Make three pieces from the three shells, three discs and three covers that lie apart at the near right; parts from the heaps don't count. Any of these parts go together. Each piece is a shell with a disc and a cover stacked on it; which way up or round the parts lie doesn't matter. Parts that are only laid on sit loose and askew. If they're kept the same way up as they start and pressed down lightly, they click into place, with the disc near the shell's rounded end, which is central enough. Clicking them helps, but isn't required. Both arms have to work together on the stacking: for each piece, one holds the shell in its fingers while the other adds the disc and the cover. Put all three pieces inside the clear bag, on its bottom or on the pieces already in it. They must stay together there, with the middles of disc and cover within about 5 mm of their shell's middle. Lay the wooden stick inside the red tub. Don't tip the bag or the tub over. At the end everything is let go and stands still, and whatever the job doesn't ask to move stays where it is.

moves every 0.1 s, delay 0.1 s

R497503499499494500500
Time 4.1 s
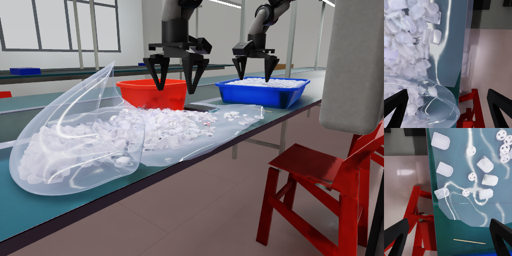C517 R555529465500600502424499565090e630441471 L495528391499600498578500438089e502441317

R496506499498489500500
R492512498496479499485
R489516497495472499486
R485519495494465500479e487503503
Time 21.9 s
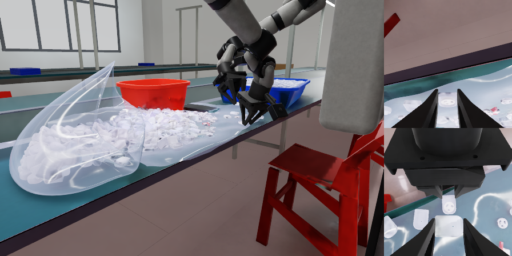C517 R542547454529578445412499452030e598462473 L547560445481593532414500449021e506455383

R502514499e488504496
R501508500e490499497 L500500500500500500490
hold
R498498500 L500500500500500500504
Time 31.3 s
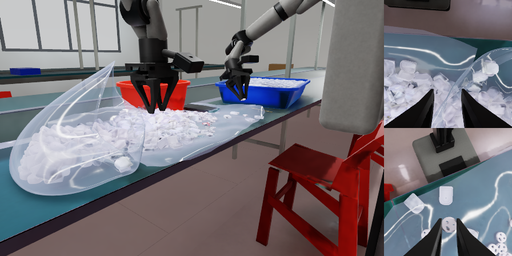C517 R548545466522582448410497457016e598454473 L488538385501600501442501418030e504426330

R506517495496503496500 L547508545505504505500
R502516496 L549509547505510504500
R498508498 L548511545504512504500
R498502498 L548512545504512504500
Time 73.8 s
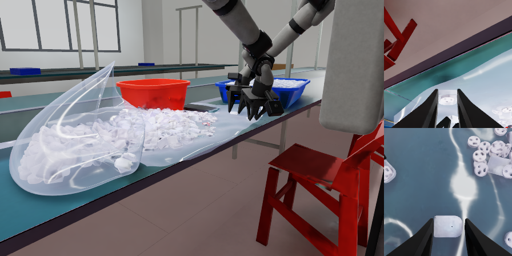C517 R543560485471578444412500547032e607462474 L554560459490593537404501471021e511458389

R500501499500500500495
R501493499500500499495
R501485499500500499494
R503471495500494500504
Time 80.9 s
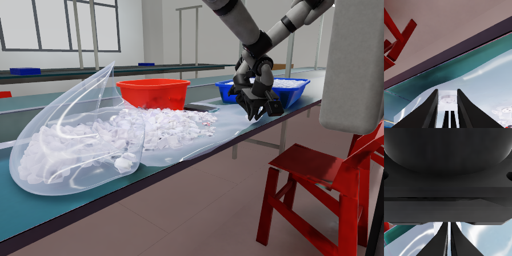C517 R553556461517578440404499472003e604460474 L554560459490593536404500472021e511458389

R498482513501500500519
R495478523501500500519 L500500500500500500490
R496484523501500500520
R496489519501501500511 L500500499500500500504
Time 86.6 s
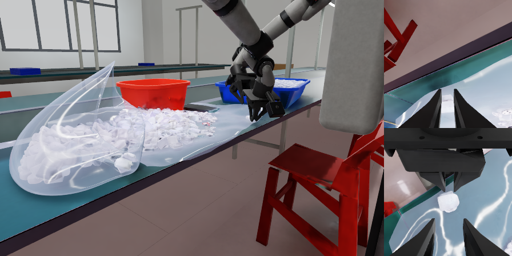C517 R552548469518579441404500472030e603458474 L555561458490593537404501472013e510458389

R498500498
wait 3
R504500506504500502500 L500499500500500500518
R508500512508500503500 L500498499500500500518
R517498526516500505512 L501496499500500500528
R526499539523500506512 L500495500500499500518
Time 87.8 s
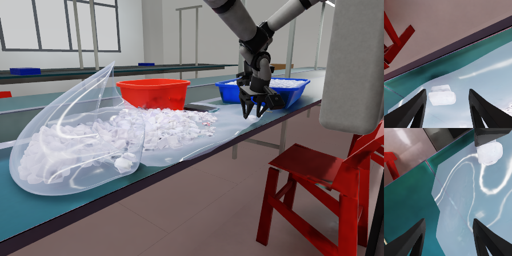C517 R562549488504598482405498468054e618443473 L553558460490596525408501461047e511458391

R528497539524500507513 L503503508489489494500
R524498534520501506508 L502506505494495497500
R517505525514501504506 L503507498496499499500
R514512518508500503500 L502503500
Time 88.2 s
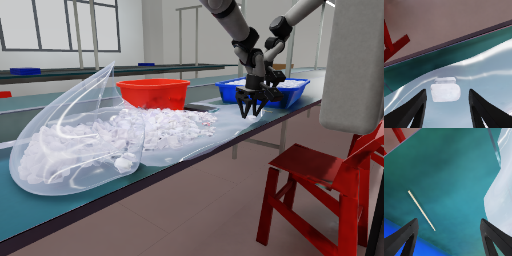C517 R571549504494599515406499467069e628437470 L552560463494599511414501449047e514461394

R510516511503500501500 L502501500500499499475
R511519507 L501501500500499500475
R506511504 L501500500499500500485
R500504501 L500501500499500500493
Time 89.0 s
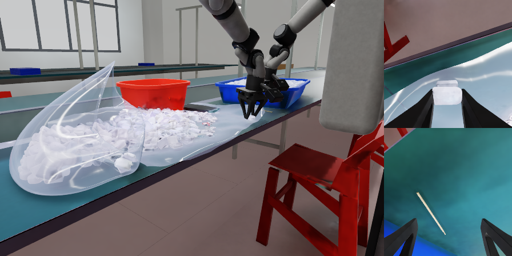C517 R574555507493598519406500467070e628440470 L554560463495599510414501449030e515461395

R501500503 L500479501
R501500502 L497480502
L497489500
L497495500
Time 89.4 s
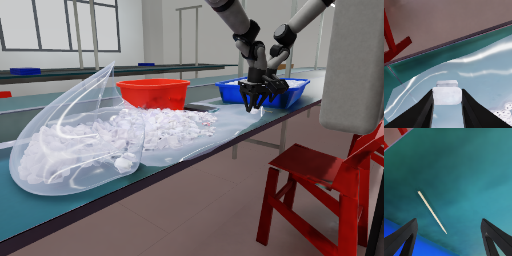C517 R575555508493598519406500467070e628440470 L554554463496599510414501449030e514458394

L497498501
L498498501
L498498501
L498498501
L499498501
hold
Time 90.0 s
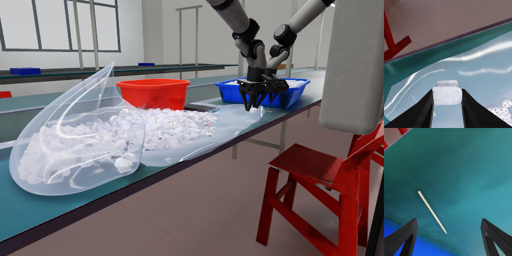C517 R575555508493598519406500467070e628440471 L553553463495599510414501449030e513457393

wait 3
R501506503 L496495495
R502512505 L491489490500499500490
R503516506 L477487479499494500490
R502517505 L466489471499489500490
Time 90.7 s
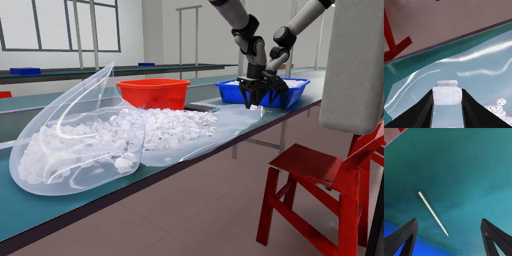C517 R575557509493598519406500467070e627441471 L552550460496599510415502448030e510455390

R501514505 L456490461498485499504
R501512505 L452491456498483498500
R501509504 L451491454498483498490
R501507504 L451490455498483498490
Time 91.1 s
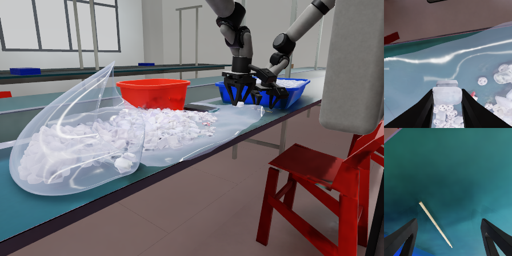C517 R576562511493598519406500467070e625445472 L537545445497600506426502432030e502447375

R500506502 L453489456498482498490
R499505501 L453489456499482498504
R498503497500500500474 L454489455499483498500
R497501495500500500474 L454489455499483498490
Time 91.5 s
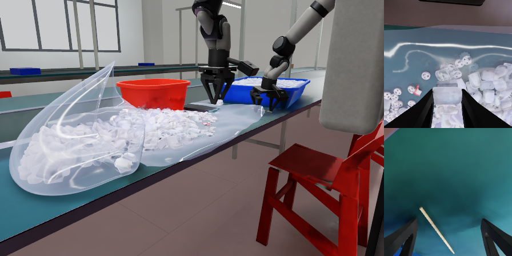C517 R577564511493598519406500467064e624447473 L519541428499600503444501417030e498438356

R497501494500500500462 L455489455499483497490
R496501492500500500479 L456490454499484497490
R499502494500500500483 L454491453499486498504
R501502496499500499495 L452493453499488499500
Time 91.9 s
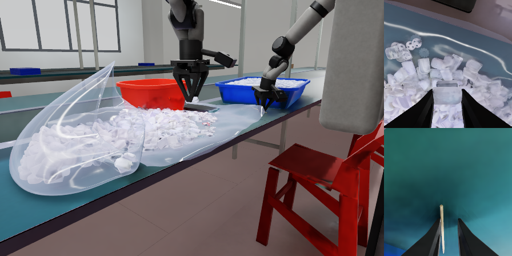C517 R575564510492598520406499467018e624447473 L502536410502600501463501407030e500431339

R502502497499500499483 L449495452499491499490
R501502498499500500487 L450497451499493499490e508498471
R501501498 L453499455500496500504e506502477
R501501497 L455502458
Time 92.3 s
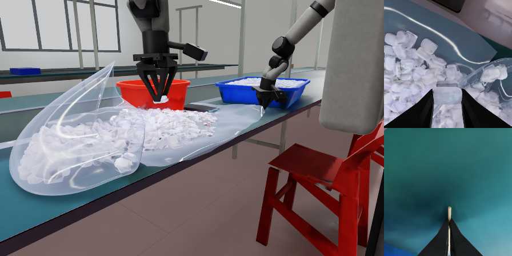C517 R575564510492598521406499467001e624446472 L484533392504600500473501404030e503428328

R500492497 L466506461500499500490
R500483497 L471504468
R495473490 L480502480
R494468489 L485503485500500500504
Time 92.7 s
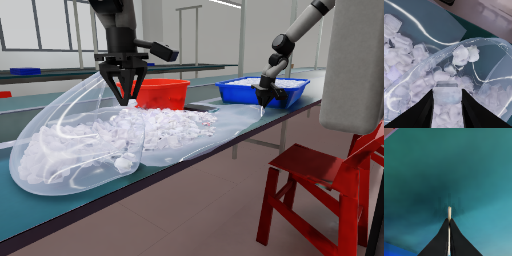C517 R574561508492598519406499466001e625444472 L470533379503600500475501403030e504428324

R495475489 L493504492
R496482493 L497503496500500500490
R501491497 L499502498
R503496498 L499502498
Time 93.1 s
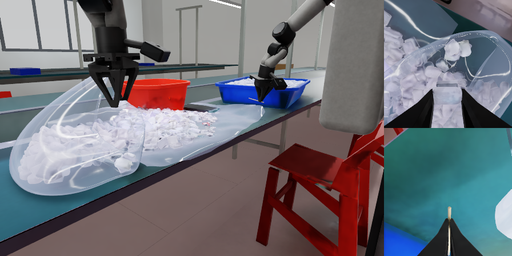C517 R571553504492598519406499466001e628439470 L468533377503600500475501403030e504429324

R503499501 L499502498500500500504
R502499501 L500502498
R502499501 L500502498500500499490
R502499501 L500502499
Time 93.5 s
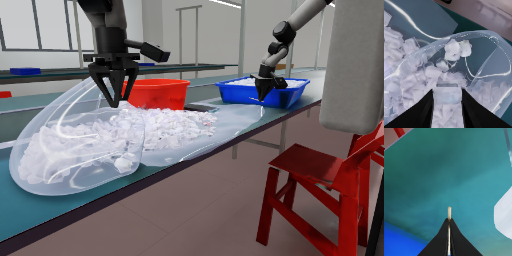C517 R571552503492598519406499466001e628438470 L468534376503600500475501403030e504429324

R502499501
L499500501500500500504
hold
L499499500500500500490
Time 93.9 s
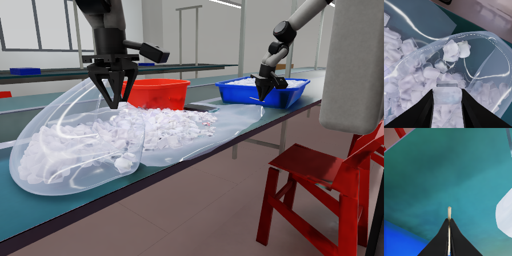C517 R572552504492598519406499466001e629438470 L467534376504600500475501403030e504429324

L500500500
L500500500500500500504
R493495500500502501500 L499505501501493506500
R487491500500503502500 L498509503502485511490
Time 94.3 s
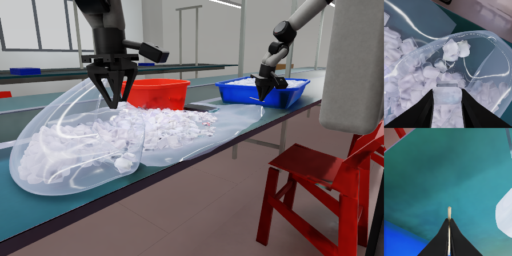C517 R572552504492598519406499467001e629438470 L466534376502600501477501403030e504429323

R472481500499505504500 L502517503504477516490
R462474501498506506500 L498520503505471521490
R449465502499508509500 L500526502504478515504
R444463500498509510500 L502532501502488507500
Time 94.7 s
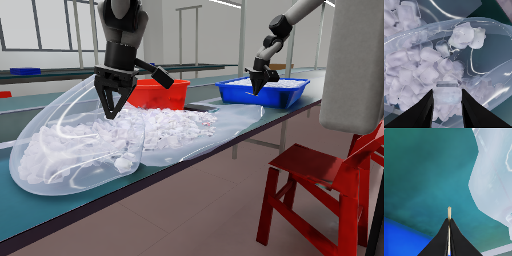C517 R561543504488598518403492478001e627436470 L464542378474596503510506401030e505431320

R444463498498509509500 L500532499500495502490
R444462499498509509500 L501529501
R443464498498509510500 L500521500500500500504
R442466497497509510500 L499516501
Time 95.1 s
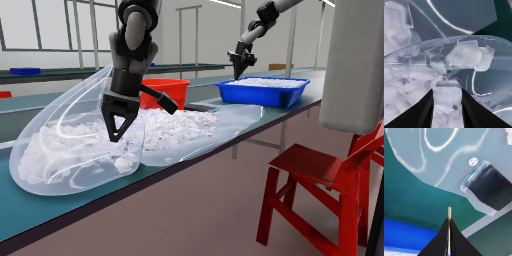C517 R543531504480596517402481492001e624434471 L464552377473596502515506401030e502436323

R442471496497510511500 L499508502500500500514
R441474497497512512500 L499504502500500500507
R441479499497513512500 L500500502
R441483499496514512500 L501499501
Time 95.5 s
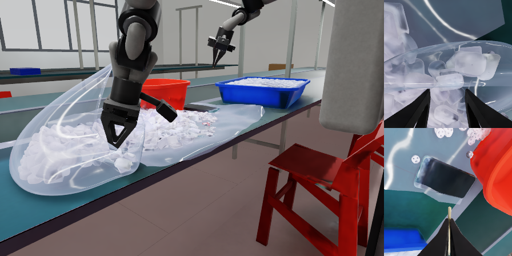C517 R521519503468593518406466509001e616436472 L464555377472596502515506401038e501438324

R441490497495515513500 L502491501
R441494495495515513500 L503483501
R440496496495515514500 L504469501
R439497495495515515500 L504460498
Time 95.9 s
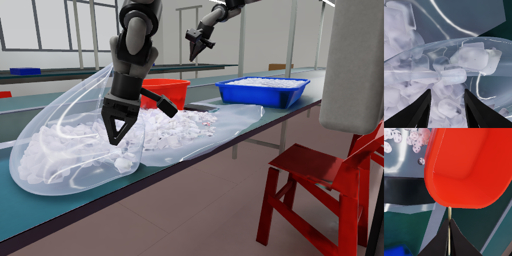C517 R499514504457588521418453531001e603442474 L464551378472596503515507401037e503436323

R444498495496515514500 L503459498
R449500494496514512500 L502462498
R456500495496511510500 L503472497
R463499496496509509500e472522491 L503480498
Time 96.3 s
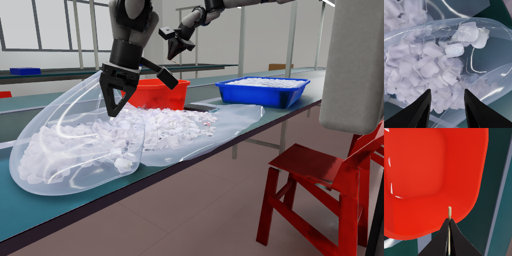C517 R479513503448581527435442550001e589451472 L464536378471596503514507401037e508428318

R474500497498506507500e481517493 L503491498
R481501498499504505500 L504497499
R490501500499503502500 L504500499
R495498502 L504500499
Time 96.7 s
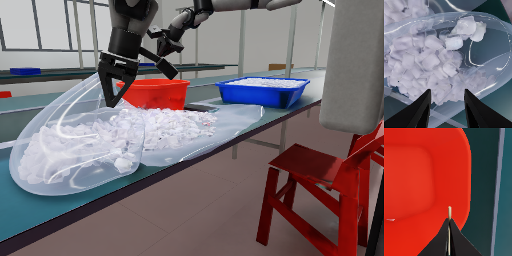C517 R470513502444578528444440557001e582457470 L464533378471596503515507401037e510426316

R497498501 L503500500
R498498502
R498498502
R498497502
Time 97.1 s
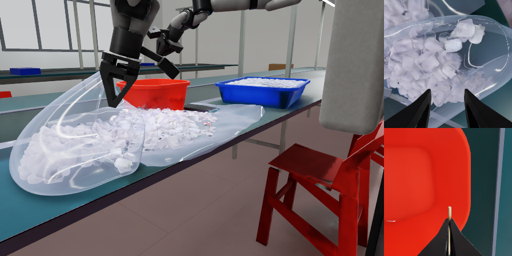C517 R470513502444578528444440557001e581457470 L465533378472596502515507401037e510426316

R498498501
R498499500
hold
hold
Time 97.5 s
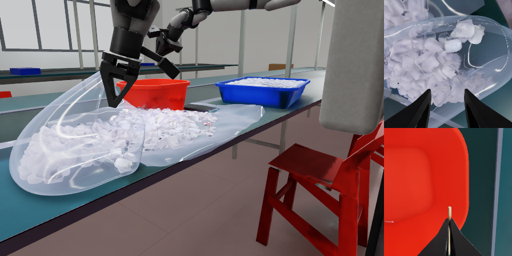C517 R470513502444578528445439557001e581457469 L465533378472596502515507401037e510426316

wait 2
R500509501499499500500
R499518500497498500500
R498536499493496499500
R496547496491495498500
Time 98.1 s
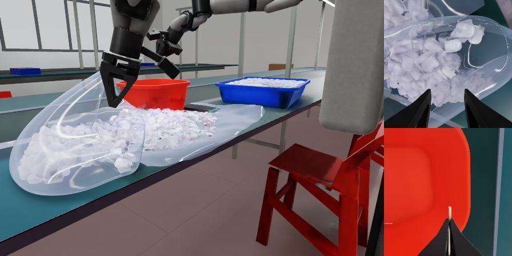C517 R469516503443578526445440558001e580459469 L465533378472596502515507401037e510426316

R495553495490495498500
R494555493490495498500
R493551495493496499500
R492548495495497499500
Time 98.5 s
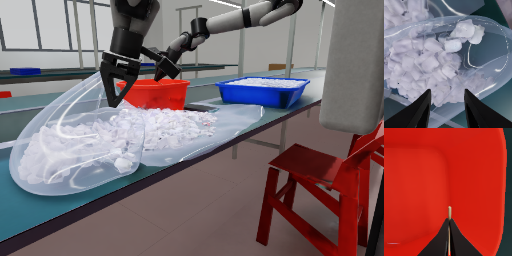C517 R468536505443581515441447561001e574468464 L465533378472596502515507401037e510426316

R491538493497498499500
R491530489497498500500
R491520488498497501500
R495518489
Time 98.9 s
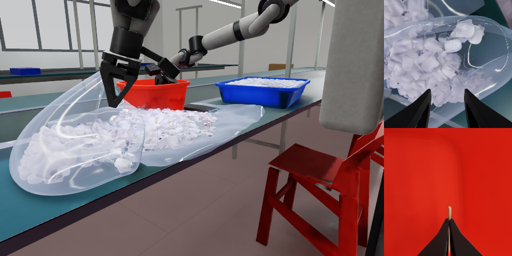C517 R466548507444581513441449563001e564474456 L465533378472596502515507401037e510426316

R500514492499498499518
R498505493499499500518
R495498495500499500514
R495495497
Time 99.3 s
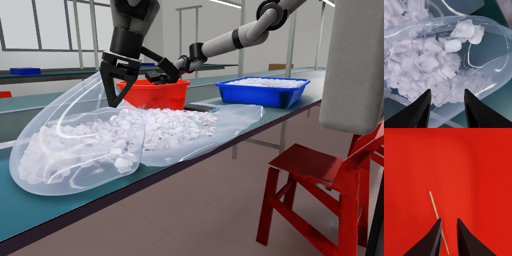C517 R466554505445582512440450563017e563478454 L465533378472596502515507401037e510426316

R496488497
R499482498
R502465505
R509455511
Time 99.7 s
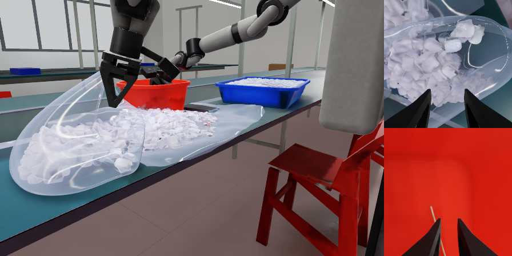C517 R463549499444582509438451562018e564473456 L465533378472596502515507401037e510426316

R513447510e536473530
R513444505e542479532
R515457498
R516470499
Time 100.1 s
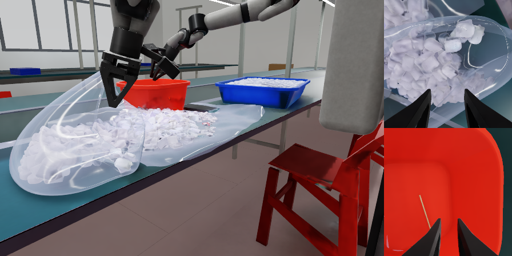C517 R467527499443581511440449562018e575462466 L465533378472596502515507401037e510426316

R513479501
R508484499
R504492499
R503499499
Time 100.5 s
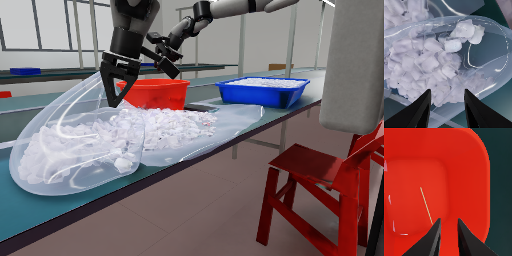C517 R470520499443581512440449562018e580457469 L465533378472596502515507401037e510426316

R503502500
R503503500
R503503499
R502502499
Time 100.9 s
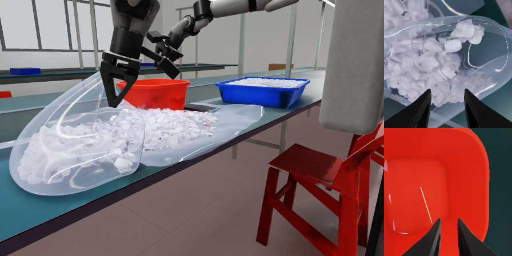C517 R470521499444582512440449562018e580457469 L465533378472596502515507401037e510426316

hold
hold
hold
hold
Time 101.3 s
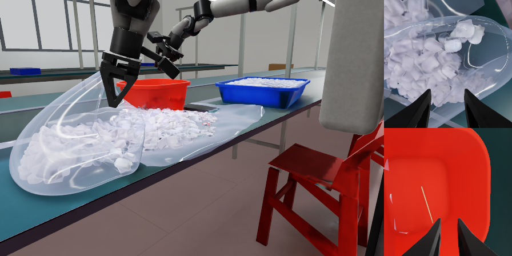C517 R470521499444582512440450562018e580457469 L465533378472596502515507401037e510426316

hold
hold
hold
hold
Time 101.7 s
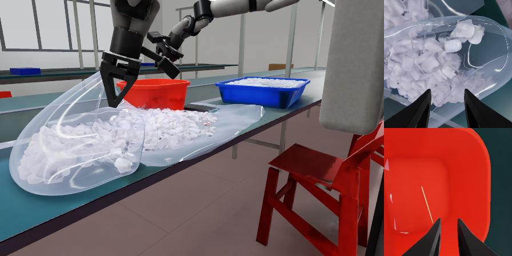C517 R470521499444582512440450562018e580457469 L465533378472596502515507401037e510426316

hold
hold
hold
hold
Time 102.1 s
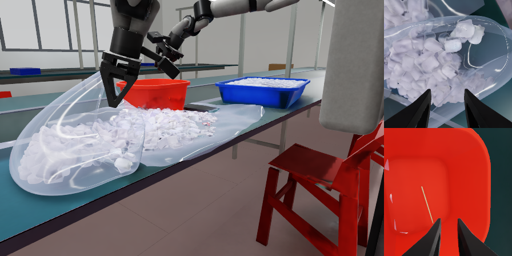C517 R470521499444582512440450562018e580457469 L465533378472596502515507401037e510426316

done
